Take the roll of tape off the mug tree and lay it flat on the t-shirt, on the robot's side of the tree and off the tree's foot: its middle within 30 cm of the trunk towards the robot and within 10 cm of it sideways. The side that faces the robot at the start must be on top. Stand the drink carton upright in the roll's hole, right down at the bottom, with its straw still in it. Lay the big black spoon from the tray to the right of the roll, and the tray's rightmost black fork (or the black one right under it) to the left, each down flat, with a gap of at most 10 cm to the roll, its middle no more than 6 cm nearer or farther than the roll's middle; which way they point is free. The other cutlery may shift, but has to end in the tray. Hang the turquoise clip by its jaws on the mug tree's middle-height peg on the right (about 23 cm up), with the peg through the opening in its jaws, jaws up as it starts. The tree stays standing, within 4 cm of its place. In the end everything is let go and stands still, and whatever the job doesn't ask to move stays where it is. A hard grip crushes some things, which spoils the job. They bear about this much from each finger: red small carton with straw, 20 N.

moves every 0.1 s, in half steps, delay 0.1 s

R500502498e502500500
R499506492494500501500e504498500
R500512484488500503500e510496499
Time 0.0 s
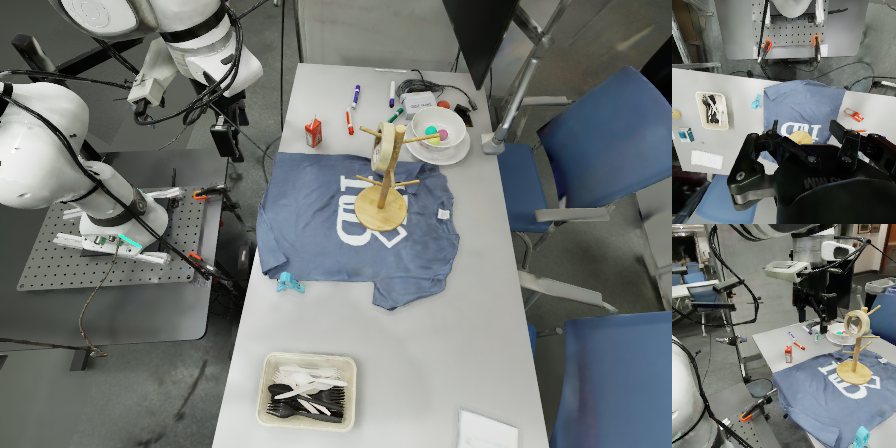C563 R454619355500600499495501600089e335534345

R501520472480500504500e516494498
R504526461472502505500e524492498
R507530453466502504500e530490497
R511532447460502504500e536488496
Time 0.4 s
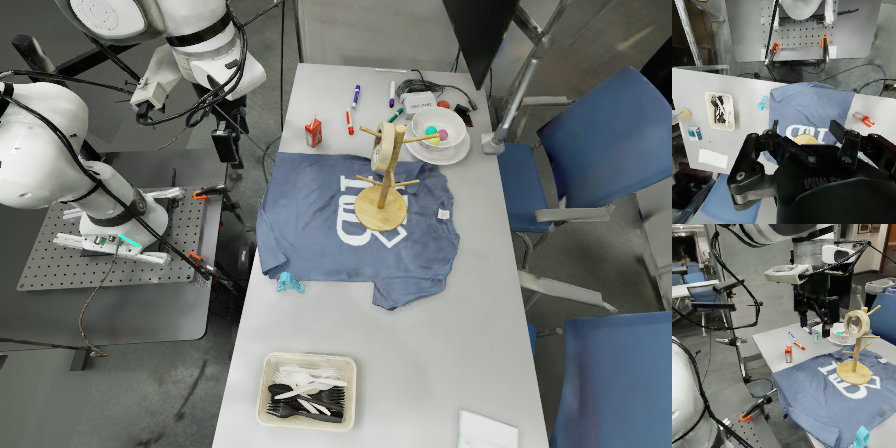C563 R454622351498600491494509599089e337534345

R516534442456500501500e542488496
R522532439450498499500e546488497
R530530437447496495500e550486499
R538526438445492494500e554488500
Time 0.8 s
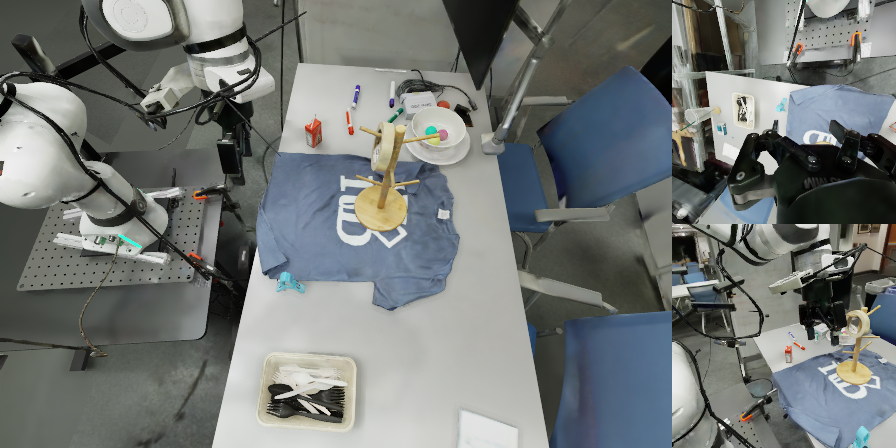C563 R455627340497594465493534594089e344532345

R548522443443488490500e559488504
R557518448442484486500e563488506
R566514459442480482500e563490508
R573510470444474480500e565492509
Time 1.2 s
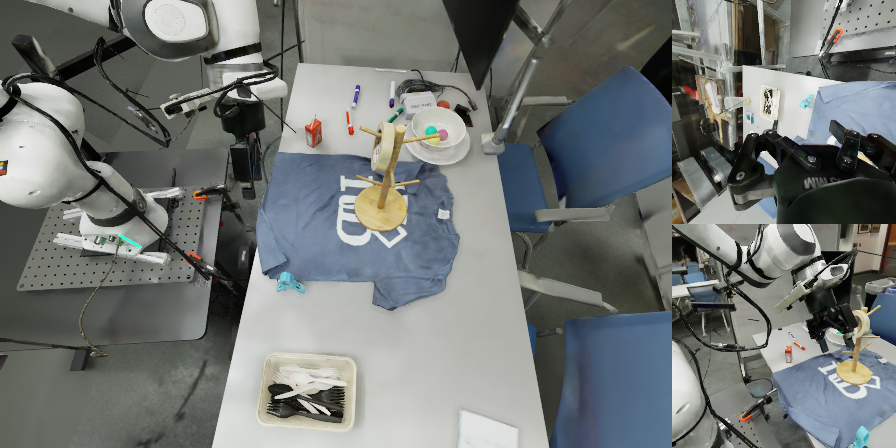C563 R461630332503581442490558581089e351530345

R581508484447470475500e566494513
R588506499451464473500e566496515
R592506515455460473500e564498517
R594508532459456472500e564500519
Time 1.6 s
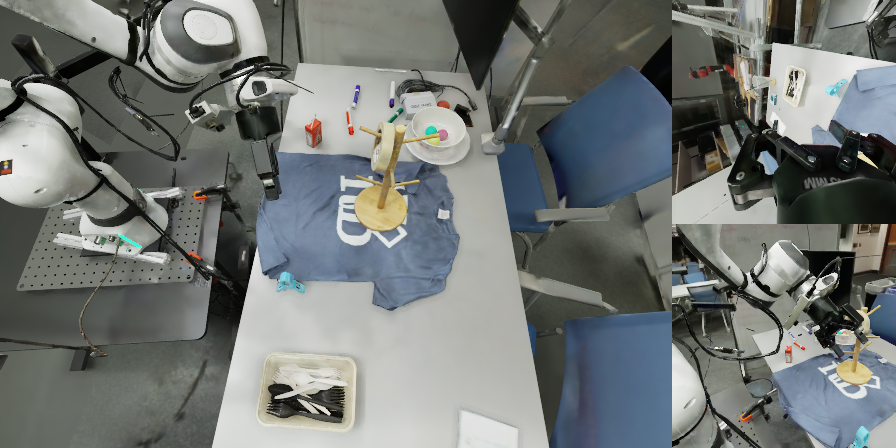C563 R473631329522560423487580559089e360529347

R594510551463452472500e563502524
R592514569467448471500e561504526
R585520584473444473500e559506526
R576526597479442474500e555506526
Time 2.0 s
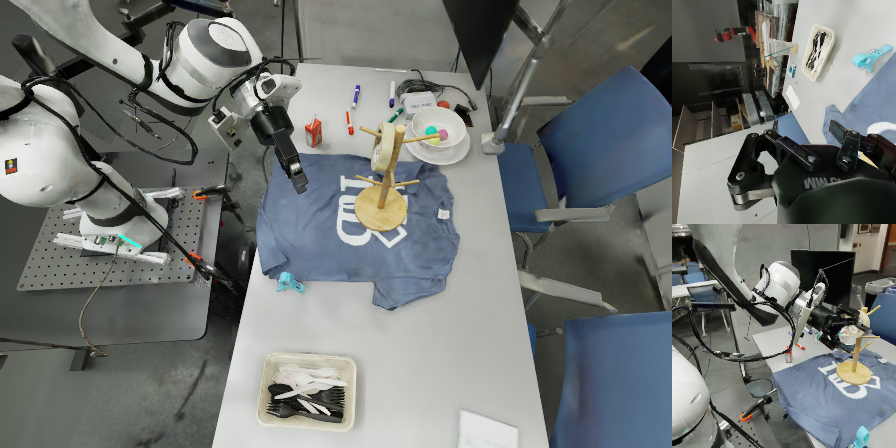C563 R487632336549539422487592538089e370530350

R567532606484442478500e551508527
R556534611488442481500e547508527
R546538614492444485500e543510526
R536540615495446486500e539510526
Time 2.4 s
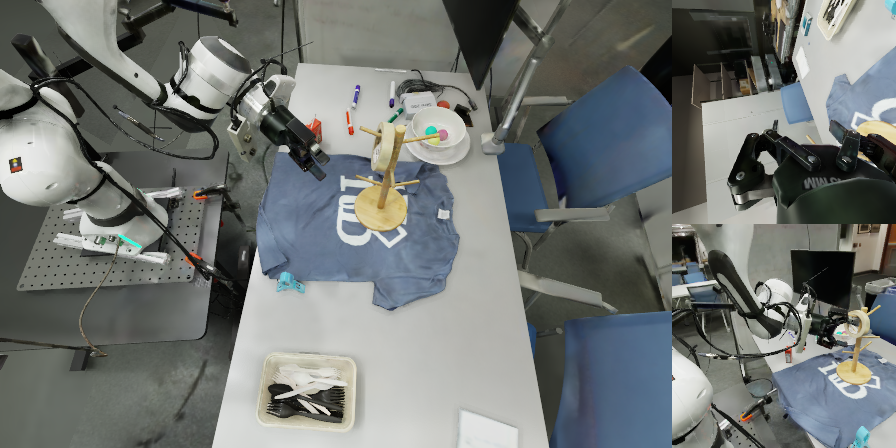C563 R497636351574525437488596525089e378531354

R526542612497448490500e535510525
R515542605499452492500e531510523
R508542596502456496500e526508519
R501536584504462498500e520508518
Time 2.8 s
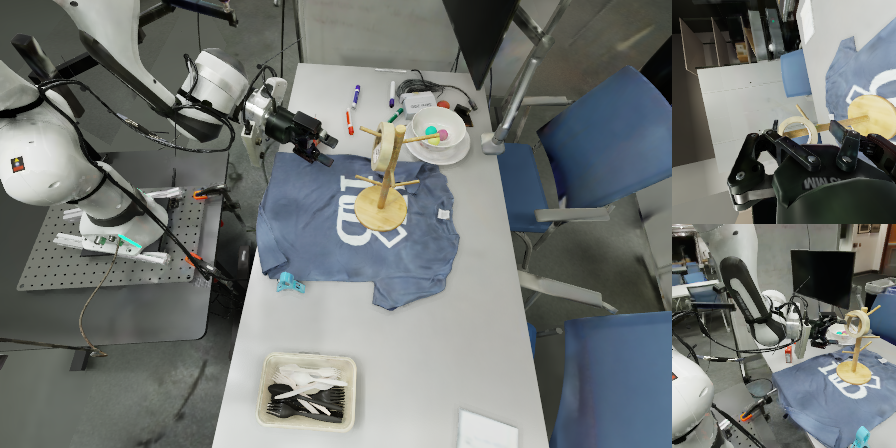C563 R501642367589520458487597519089e383532358

R497530571504468498500e514506515
R495522553504476498500e509504509
R498516534504484500500e505502506
R498508516504490500500e502500500
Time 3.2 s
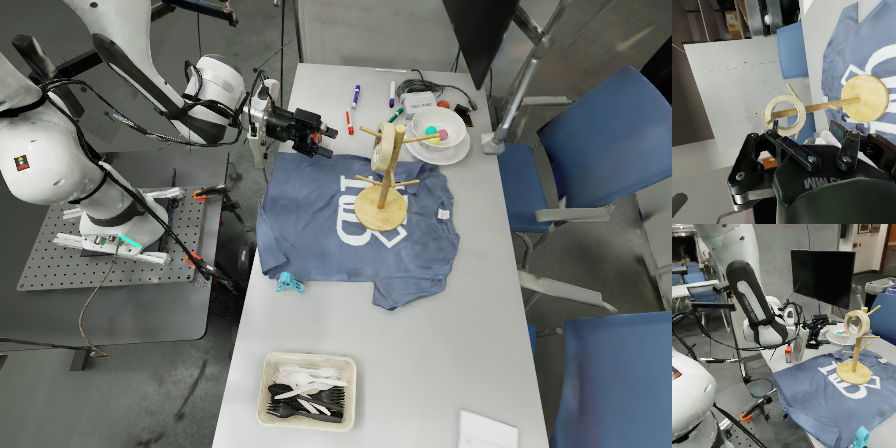C563 R501647378594519472485597517089e386534361

R501502508502492500500
R500500504502494500500
hold
hold
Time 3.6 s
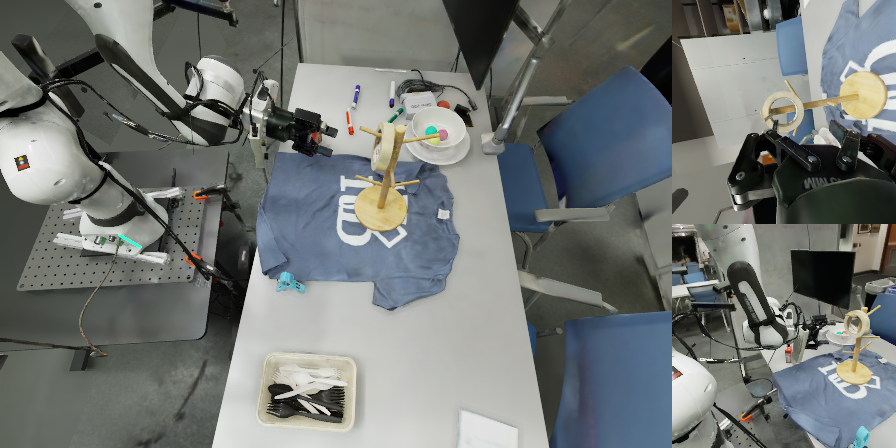C563 R501648379595519474485597517089e387534361

hold
hold
R500498496
R500498496
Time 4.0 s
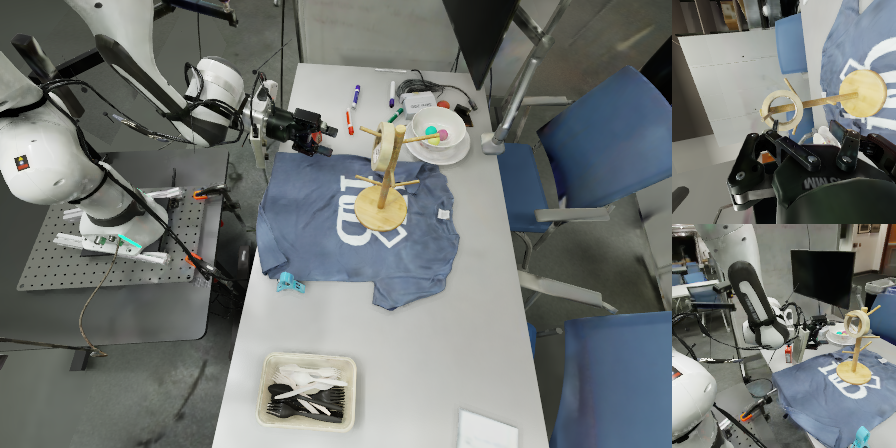C563 R501648380595520475484597517089e387534361

R498496498
R498494500
R498494502
R498494502
R526506497502502496462
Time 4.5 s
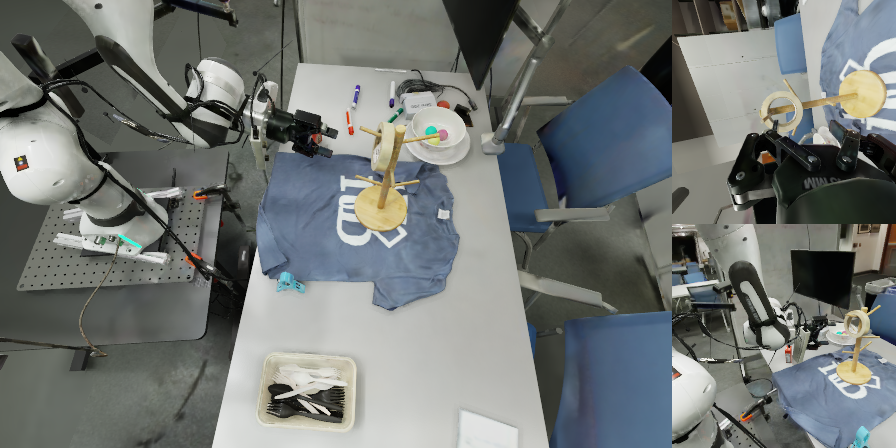C563 R501649379595520475484597517089e387534361

R554516494501506494462
R558518494499506494463
R580530494497508492480
R594542494497510492495
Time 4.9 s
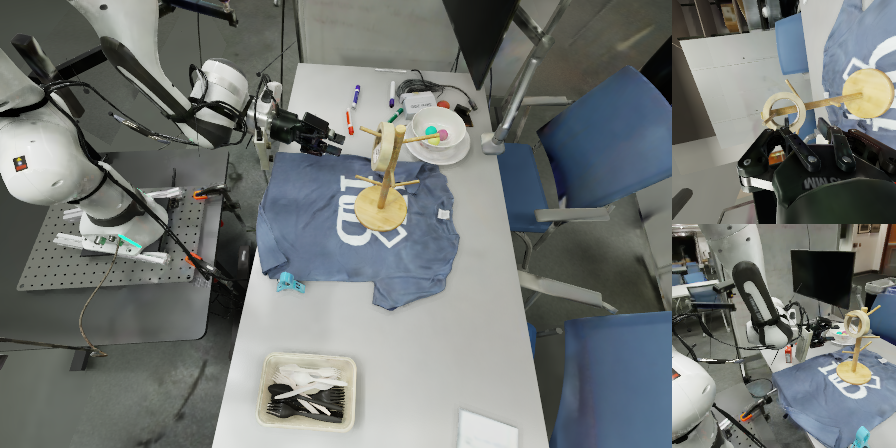C563 R505648378595518474486597519053e389535362

R578540496497508494500
R578540496498506496500
R576534496
R580526494
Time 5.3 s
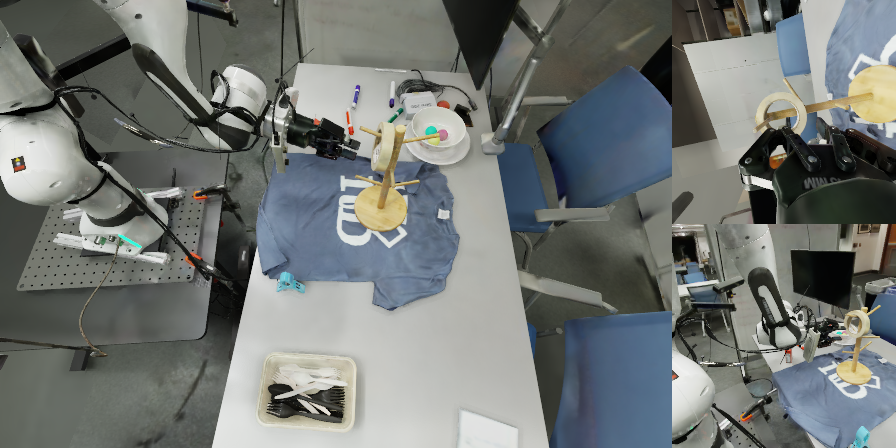C563 R514651378594517472489598519050e398539365

R584522491
R566522495
R546522497
R528520501
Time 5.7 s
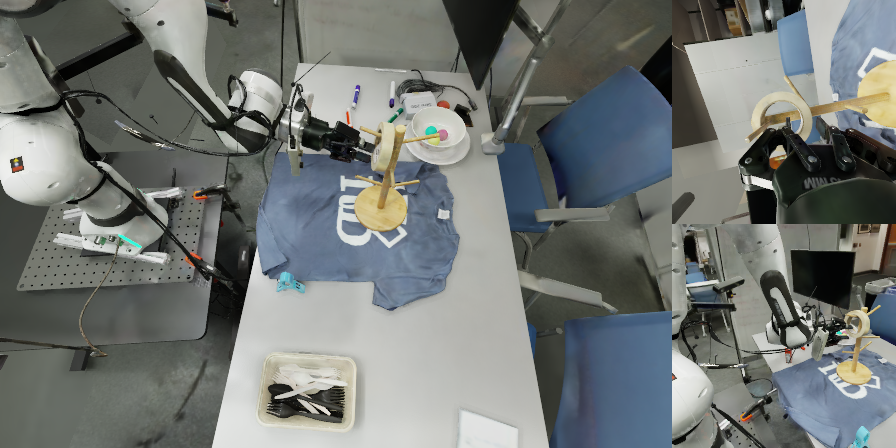C563 R522652376594515471490598519050e403542366

R519518504
R517516504
R514516503
R514516503498500500460
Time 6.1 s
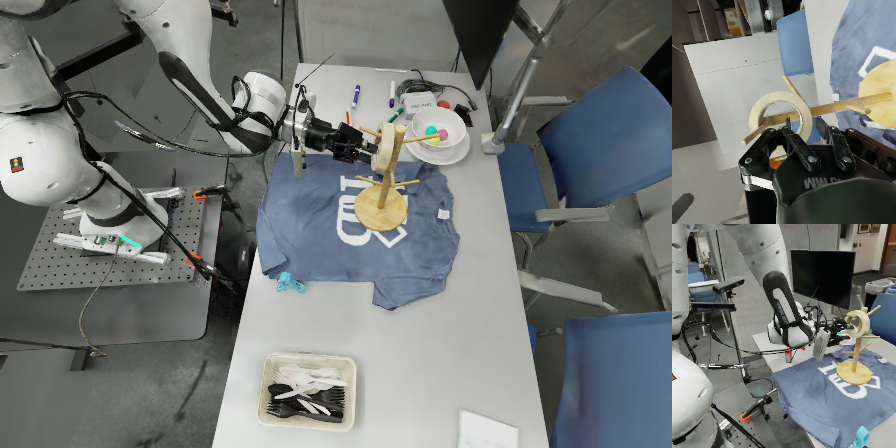C563 R524653376594515471490598519050e404543366

R510512503498500500460
R506508503498500500460
R503502506498500500468
R496500504500500500480
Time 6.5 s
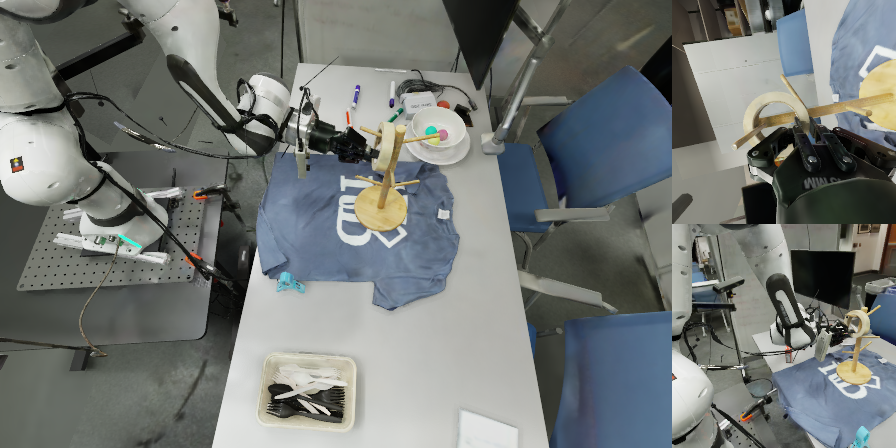C563 R526655376594515470490598518020e406544367

R494500503500500500480
R496500500500500500480
R496500500
R496500498
R496500498
R496500498
R490488499
R486474499
R474462501
R466450500
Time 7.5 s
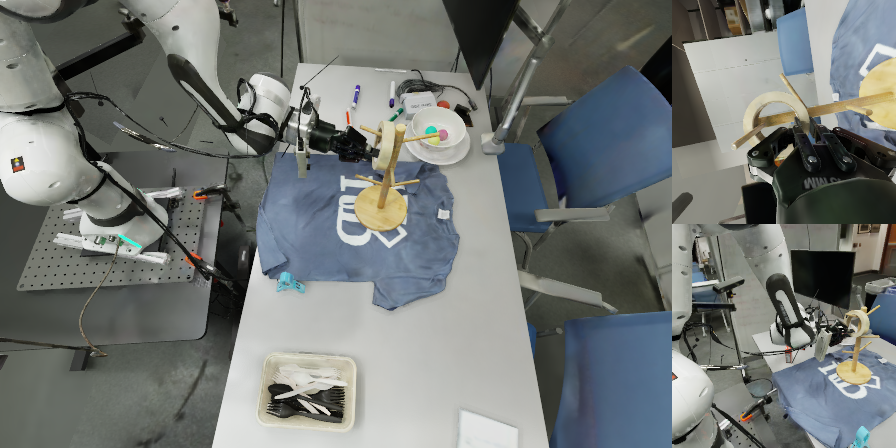C563 R526654377595515471490598518020e405543367

R446436500
R429424497
R411428493
R397436493
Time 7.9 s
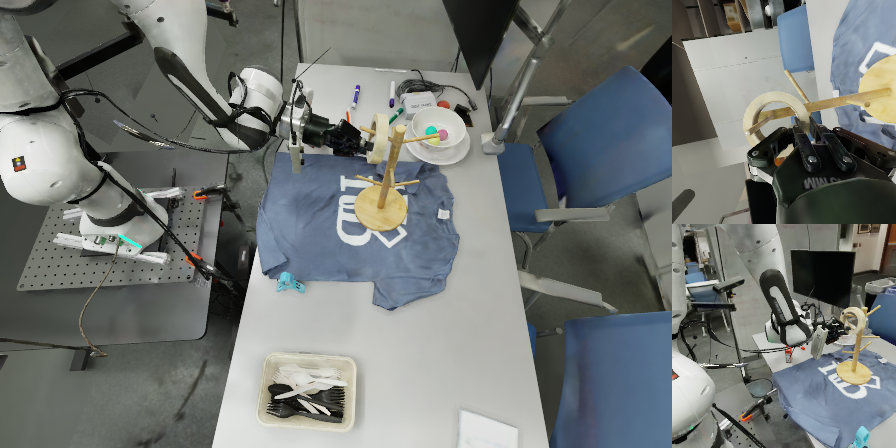C563 R520649379595515473490598518020e400540366

R389448493
R387458494
R387460492496506496490
R389462491496506496490
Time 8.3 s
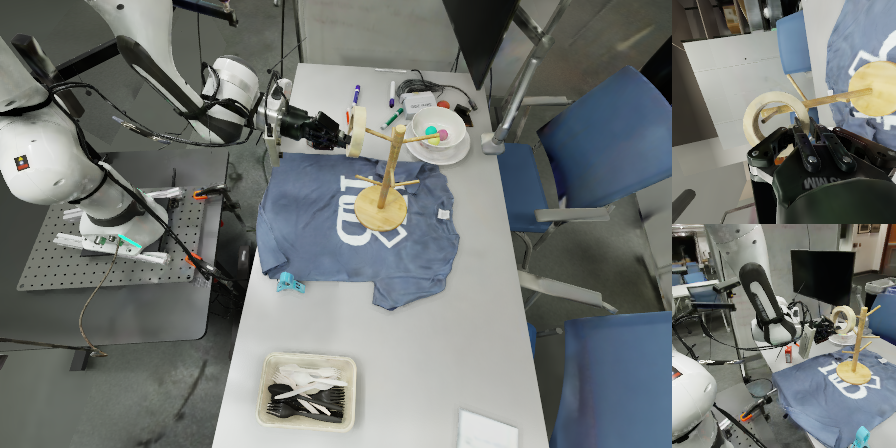C563 R508647381595517473488597519020e391536363

R418462488496506496490
R448462483496506496490
R457462474501510510490
R453466469506516523490
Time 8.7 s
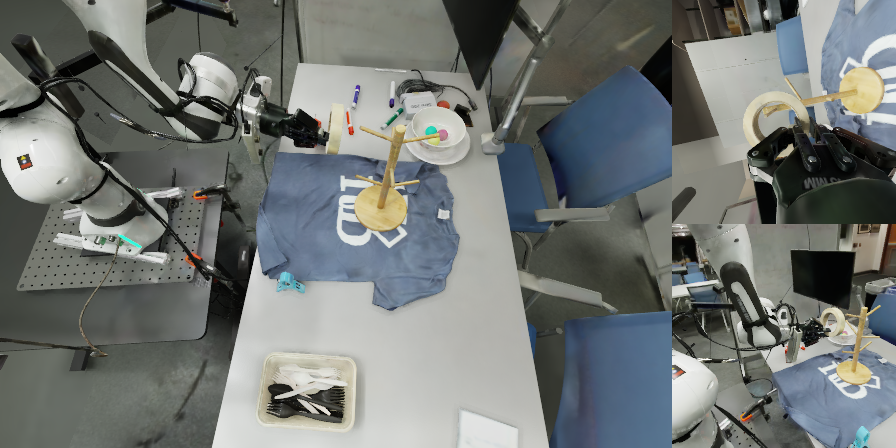C563 R496647381594518473487597519020e383533360

R442468468512518535490
R436462464514518541490
R436460460516518543490
R435464458516516543490
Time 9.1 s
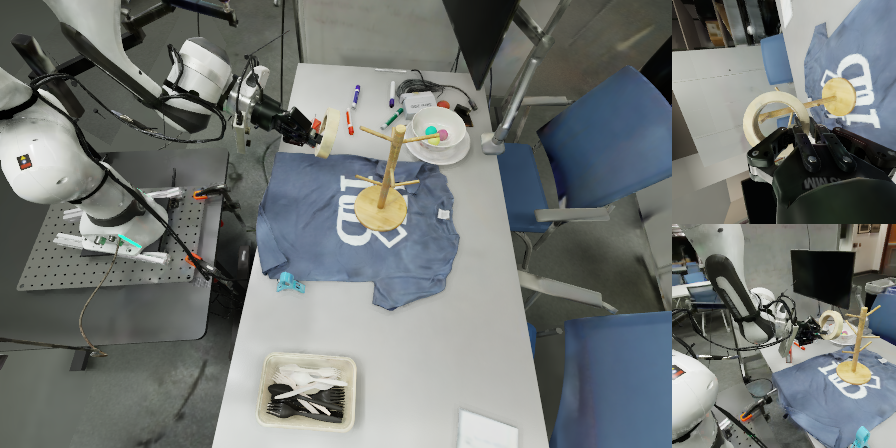C563 R490647381587537468471592526020e376531356

R440476462516516543490
R444488466516516543490
R453500473517516545490
R462510478517516545490
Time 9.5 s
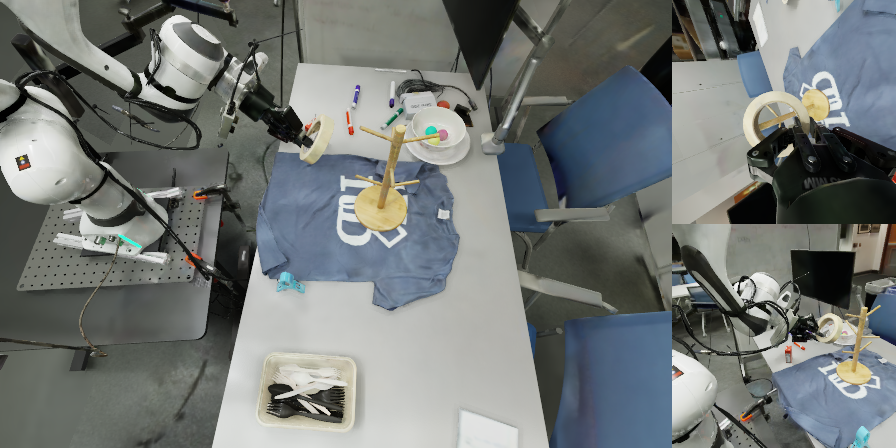C563 R482647378573559466452580537020e366529348

R472520483519516544490
R481524490519516544490
R489530495519516544490
R496536502517514545490
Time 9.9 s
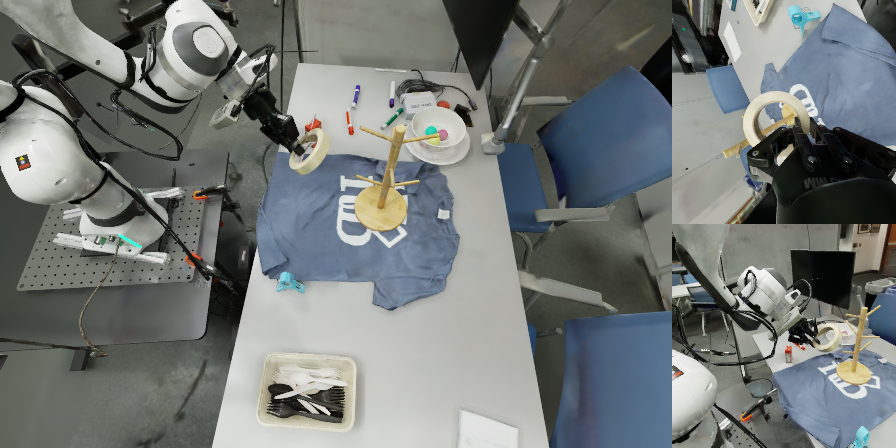C563 R476651376553578467438562548020e365529346

R501548506517514547490
R503560510517514547490
R507576509515514545490
R511588509512512541490
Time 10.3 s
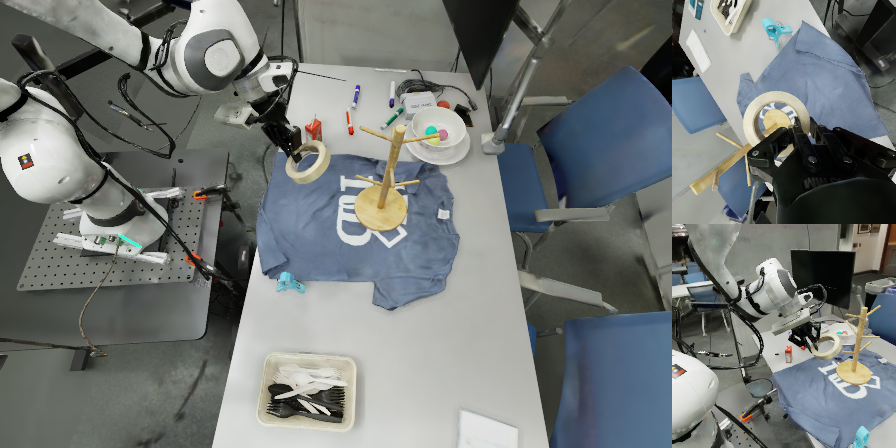C563 R474658376531591472430542558020e371530348

R511586509510510535490
R513592509509510533490
R513594509512510535490
R513584509511510531490
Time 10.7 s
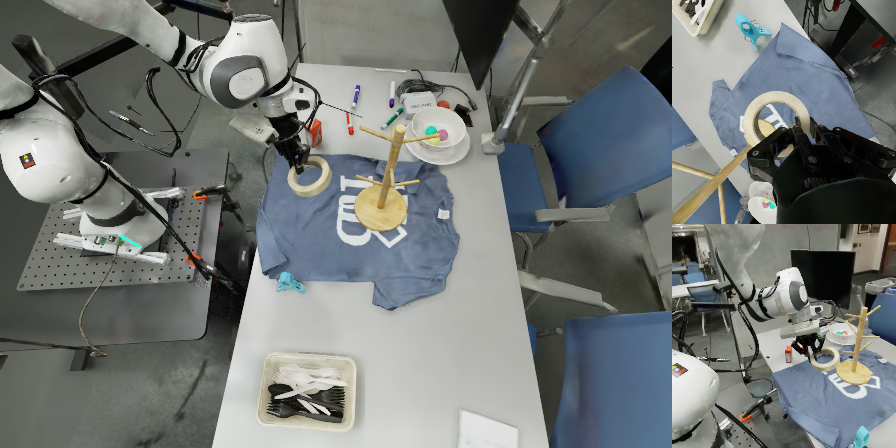C563 R473673377509597477427522565020e385533356

R515586507511510533490
R513590505513510533490
R510582503513510533490
R508586503509508525490
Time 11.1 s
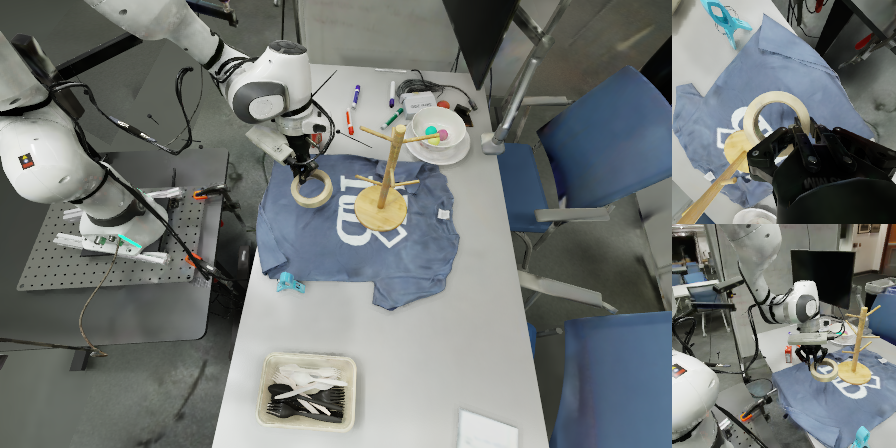C563 R474684378496598482428510569020e396537363

R507588507506506519490
R501586512506504516490
R501562514507502509490
R503554514507502507490
